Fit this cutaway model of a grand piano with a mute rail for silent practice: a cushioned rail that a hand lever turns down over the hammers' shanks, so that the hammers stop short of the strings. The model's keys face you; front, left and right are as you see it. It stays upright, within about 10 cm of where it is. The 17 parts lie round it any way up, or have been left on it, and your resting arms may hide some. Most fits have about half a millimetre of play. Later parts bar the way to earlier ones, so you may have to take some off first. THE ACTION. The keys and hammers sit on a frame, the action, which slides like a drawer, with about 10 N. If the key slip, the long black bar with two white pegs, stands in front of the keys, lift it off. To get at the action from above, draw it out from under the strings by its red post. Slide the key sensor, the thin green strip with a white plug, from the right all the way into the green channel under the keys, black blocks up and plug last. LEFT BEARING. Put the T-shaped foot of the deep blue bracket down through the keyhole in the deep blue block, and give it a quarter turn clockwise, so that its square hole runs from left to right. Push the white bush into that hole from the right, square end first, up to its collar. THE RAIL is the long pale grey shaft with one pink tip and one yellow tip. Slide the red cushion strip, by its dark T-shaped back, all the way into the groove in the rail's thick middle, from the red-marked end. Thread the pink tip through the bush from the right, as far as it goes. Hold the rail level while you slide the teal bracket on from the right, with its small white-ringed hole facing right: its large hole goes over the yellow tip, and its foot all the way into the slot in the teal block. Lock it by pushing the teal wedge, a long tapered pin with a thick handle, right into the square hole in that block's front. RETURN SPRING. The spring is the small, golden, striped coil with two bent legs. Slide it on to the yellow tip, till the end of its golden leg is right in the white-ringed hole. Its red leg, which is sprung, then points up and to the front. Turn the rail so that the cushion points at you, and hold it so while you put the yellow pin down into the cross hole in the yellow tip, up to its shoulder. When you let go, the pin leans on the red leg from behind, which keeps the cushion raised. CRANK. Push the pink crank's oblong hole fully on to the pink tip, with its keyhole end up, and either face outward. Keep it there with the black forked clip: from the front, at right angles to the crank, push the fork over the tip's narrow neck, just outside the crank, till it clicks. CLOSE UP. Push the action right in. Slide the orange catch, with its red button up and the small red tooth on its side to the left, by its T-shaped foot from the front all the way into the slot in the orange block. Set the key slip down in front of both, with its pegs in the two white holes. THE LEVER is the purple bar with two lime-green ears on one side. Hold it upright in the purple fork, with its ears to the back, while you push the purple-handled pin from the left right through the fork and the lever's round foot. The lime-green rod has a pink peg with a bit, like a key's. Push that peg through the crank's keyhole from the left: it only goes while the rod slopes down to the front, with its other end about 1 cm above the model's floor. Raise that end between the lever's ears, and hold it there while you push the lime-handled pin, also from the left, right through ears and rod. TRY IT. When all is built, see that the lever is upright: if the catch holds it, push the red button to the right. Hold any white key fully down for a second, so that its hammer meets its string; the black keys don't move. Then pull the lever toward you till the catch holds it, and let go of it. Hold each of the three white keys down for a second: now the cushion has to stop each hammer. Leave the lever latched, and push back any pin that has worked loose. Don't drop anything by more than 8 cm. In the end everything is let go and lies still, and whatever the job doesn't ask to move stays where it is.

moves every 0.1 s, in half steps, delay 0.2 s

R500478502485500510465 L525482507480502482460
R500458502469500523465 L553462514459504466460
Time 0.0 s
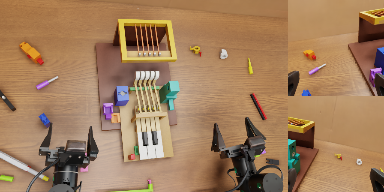C569 R606668284481503598597484520095 L493675278502515599599513496095

R497436510456502538483 L577440530446498458460
R496420516453506549500 L584424545446486456475
R496434524446512555500 L591442554451476467488
R493444527444516558500 L595456556459470474500
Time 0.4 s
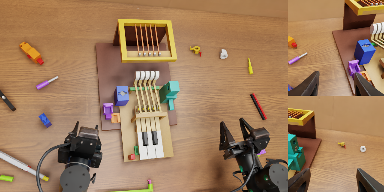C569 R607666284481529594598501520060 L508672280515547587599496485033

R492446535446520559500 L599468551469468485500
R494450540446524559500 L602474547479468490500
R493454546446528559500 L608484539486470497500
R495458548446532557500 L611488534492472499500
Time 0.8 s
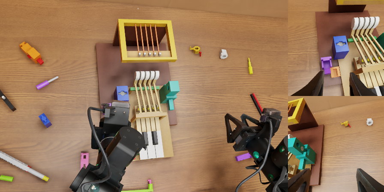C569 R607664287480555581596527506060 L525671286513567573599489493032

R495464552446536553500 L614496524498474502500
R496468554446540551500 L613502518504476502500
R498476556447542549500 L614510508508478505500
R502478559447546545500 L612516504510480505500
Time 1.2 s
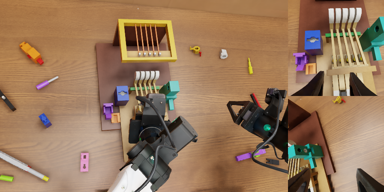C569 R607663294475580555583547470060 L548675288503576565600495501032

R502488559447548543500 L606526503514482505500
R504494559446550541500 L600534504516484504500
R504502557446552537500 L564536523514486501500
R506506559444552534500 L532534540512488499500
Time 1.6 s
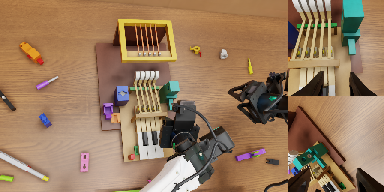C569 R608664300469589533565545439060 L565681286496575566600501505032

R506514555442554532500 L511520547510492497500
R508520555443554530500 L501514546508494499500
R509526551441556526500 L494506534506496503500
R509530549441556524500 L494506521506498505500
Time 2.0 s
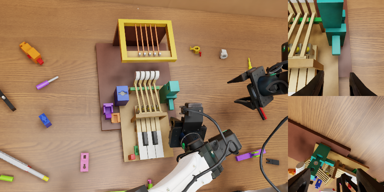C569 R610669308460591506536522409060 L572688290495573568600499508032

R506518539462540516500 L496504516504498504500
R503506528483526508500 L495504514503498506500
R498490518498514504500 L493504513503498506500
R499488514502508502500 L493504513503498506500
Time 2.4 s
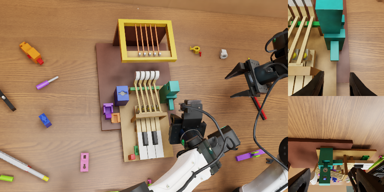C569 R611674313452587491515498401060 L572688291496573569600498508032

R499490510502506502500 L495502512504498504500
R499490510 L497498508
R499494508 L502496504
R502498504 L502496504
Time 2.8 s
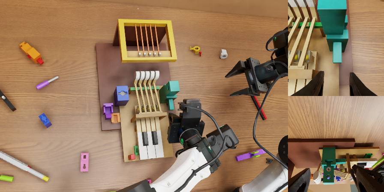C569 R611673314451587493512498401060 L571689292493572569600501509032

R502500502 L504496502
L504496502
L504498502
R500504500 L504496502
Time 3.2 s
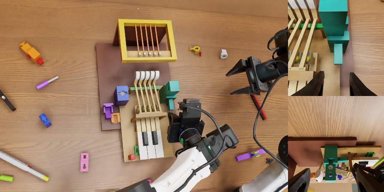C569 R611672314451587494511499401060 L571689292493572569600501509032

hold
hold
hold
hold
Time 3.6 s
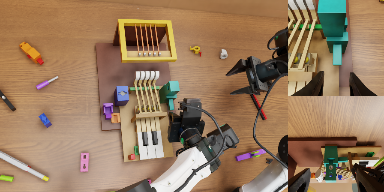C569 R611672314451587494511499401060 L571689293493571570600501509032

hold
L499508508
L498516518
L496524524
L494530523
L494532519498500504500
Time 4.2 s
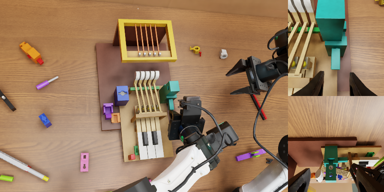C569 R611672314451587494511499401060 L571689295493570571599499510032

L494534517
L496536518
L494534521
L495526512
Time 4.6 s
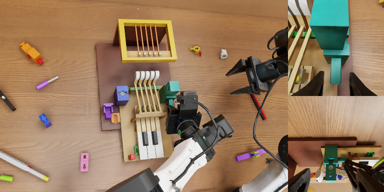C569 R611672314451587494511499401060 L571694301492570571599499512032

L496518500496504502500
L496512496
L497512494
L495514491496502504500
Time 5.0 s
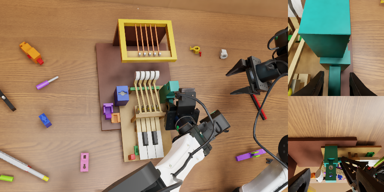C569 R611672314451587494511499401060 L571695303493569572599499511032

L495514491
L495514491
L495512491
L495512493
L495510493
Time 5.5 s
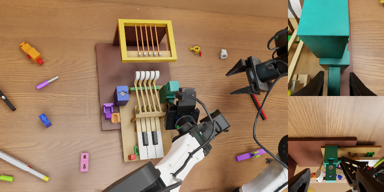C569 R611672314451587494511499401060 L571695303493570571599499511032

L494508495
L496506496
L496504498
L496504498
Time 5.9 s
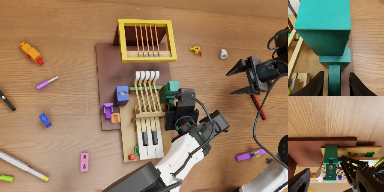C569 R611672314451587494511499401060 L571696302493571570599499510032

L496504498
L496504498
L496504498
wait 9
L498498502500498500469
L498498502500498500469
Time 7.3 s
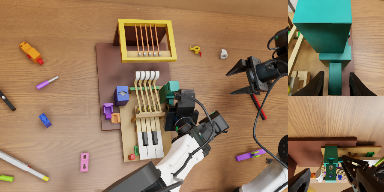C569 R611672314451587494511499401060 L571697302493571570600500510032

L504494504500500496486
L504494504500500496486
L504494504500500496486
L504494504
L502496502
L502496502
L502496502
L502496502
L502496502
L502496502
L502496502
L502496502
L502496502
L502496502
L502496500
L502496502
L502496500
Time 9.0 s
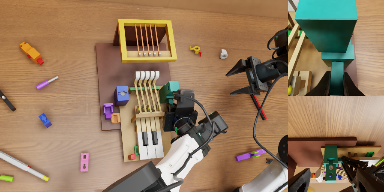C569 R611672314451587494511499401060 L570697302492571570599501510015

L503486492
L506474483503500494490
L507474475505500494490
L507476467
L506478462
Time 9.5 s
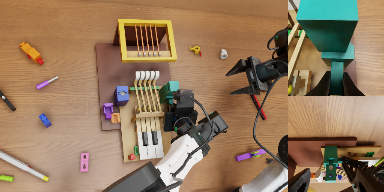C569 R611672314451587494511499401060 L570697301494572569599499510015

L504478460
L506478458506500503490
L506480458506500503490
L506480460506500503490
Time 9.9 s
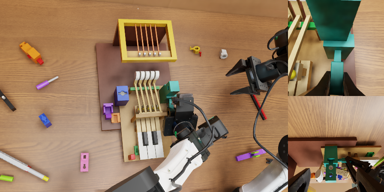C569 R611672314451587494511499401060 L570697297495572569599498510015

L506482460506500503490
L508484461506500503490
L508486461506500503490
L507486467
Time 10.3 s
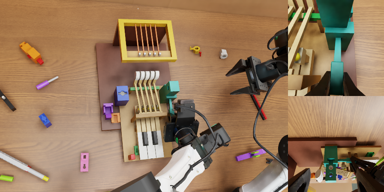C569 R611672314451587494511499401060 L571697292494572569599498511015

L507488471
L505492472
L505498470504502504490
L505498470501504506490
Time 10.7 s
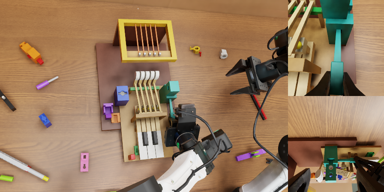C569 R611672314451587494511499401060 L571697290493572569599498512015

L505498474501504506490
L506496477503504506490
L506496481504502504490
L504496480503502506490
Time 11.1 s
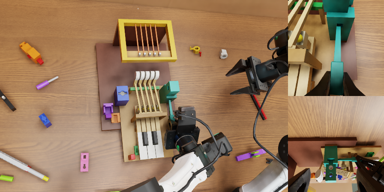C569 R611672314451587494511499401060 L571698288493572569599499512015

L504496482503502506490
L506496483504504504490
L508496485504504504490
L505496488
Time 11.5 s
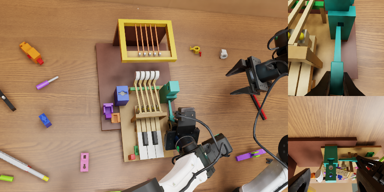C569 R611672314451587494511499401060 L571698287492572569599499512015

L499498494
hold
hold
hold
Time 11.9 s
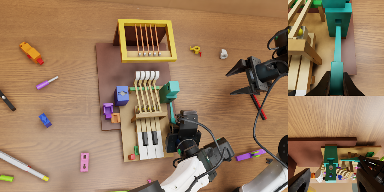C569 R611672314451587494511499401060 L572697286492571570599501511015

hold
R500500500500500500508 L520464500497502492490
R500500500500500500508 L540426502496502481490
L567392529494504463490
L587372553493506449490
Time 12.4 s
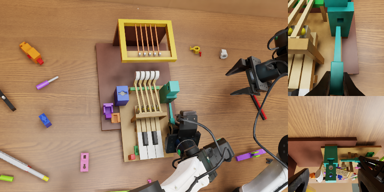C569 R611672314451587494511499401065 L571697285490572569599503510015

L576376564489510449490
L559388572489514455490
L551386568492520459490
L550378563494524459490
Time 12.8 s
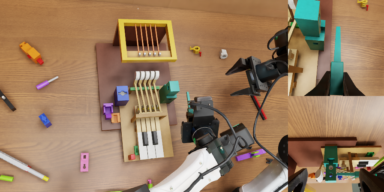C569 R611672314451587494511499401067 L582678295509574567597479510015

L544368561500528460490
L538360560504528460490
L522354557512530465490
L511346551517530468490
